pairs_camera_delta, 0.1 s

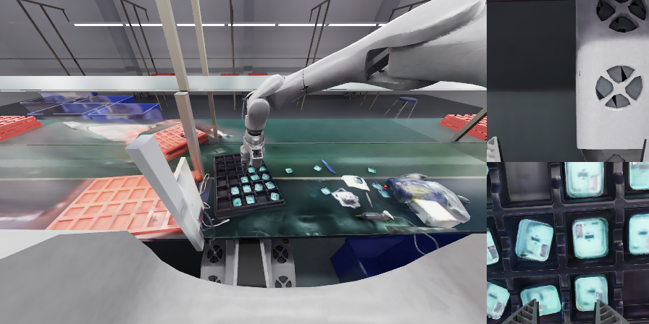R 36 50 680, -2 68 73, -99 6 -9, 46. L -263 594 548, 0 49 87, 100 0 0, 118. Base. Camera 564, 0 -78 -63

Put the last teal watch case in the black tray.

R: position x=+28 y=-4 z=-8 rotation rx=-0.1 ry=+3.9 rz=+2.7 grip=+2 | L: position x=+0 y=+0 z=+0 rotation rx=-0.1 ry=+0.0 rz=+0.0 | base forward=+0 left=+0 turn_left=+0.0
